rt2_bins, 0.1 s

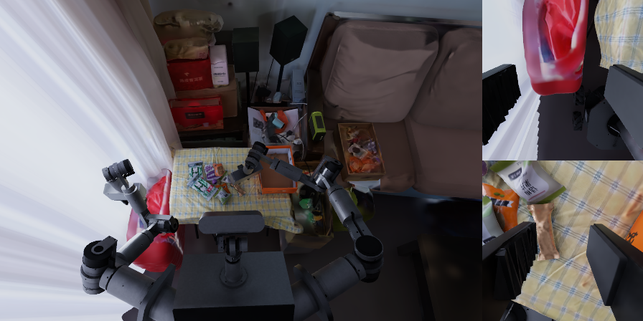R 472 -47 95, 20 10 -97, 43 -90 0, 42. L 354 443 148, 2 0 -100, -2 -100 -1, 72. Camera -88 -15 1307, 48 -2 -88, -4 -100 0

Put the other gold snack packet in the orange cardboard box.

0 123 134 122 129 129 133 105 128 128 128 128 128 128 1
